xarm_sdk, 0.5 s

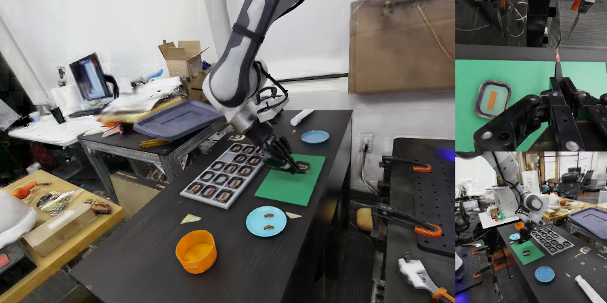R 423 -6 57, -63 2 -77, -1 100 4, 10. Camera 225 530 450, 54 -70 -47, -84 -50 -22
arm.set_servo_cartesian([423.0, -6.3, 57.1, 176.9, -39.2, -177.3])
arm.set_gripper_position(97)

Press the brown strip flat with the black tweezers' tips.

arm.set_servo_cartesian([431.5, -2.9, 32.5, 179.7, -42.4, -179.5])
arm.set_gripper_position(0)
